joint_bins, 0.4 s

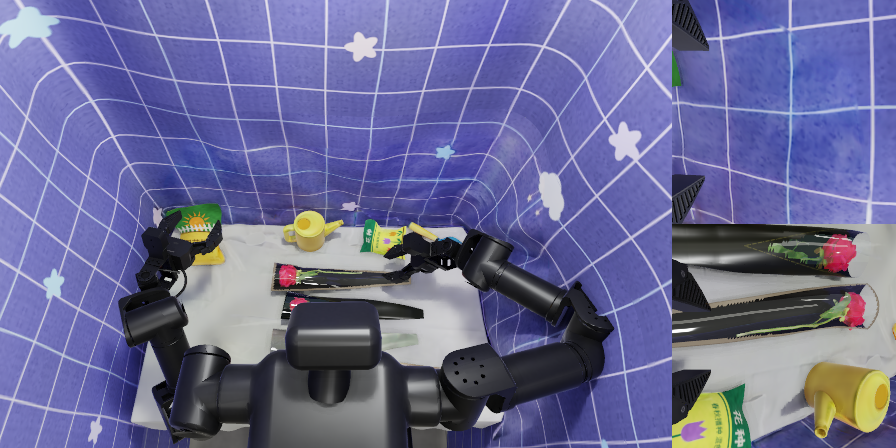R joints -73 -78 93 -118 -44 21 37, 410 -173 82, 14 61 -78, 99 -14 7, 56. L joints 2 14 35 -143 8 63 -44, 485 351 263, 93 -24 -26, -25 -97 -1, 108. Camera -101 -5 1235, 50 -1 -87, 0 -100 1

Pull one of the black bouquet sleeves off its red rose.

123 129 130 138 147 126 159 142 128 128 128 128 128 128 128 255
